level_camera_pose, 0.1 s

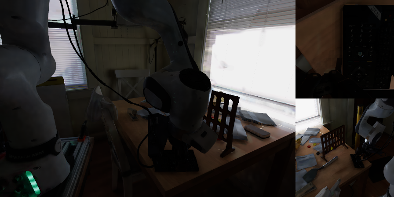R 101 379 461, 0 92 39, -1 -39 92, 72. Camera 422, 0 31 95, 100 0 0
R525595365500592539499461592072

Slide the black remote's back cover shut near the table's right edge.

R523597366500592538499462592072
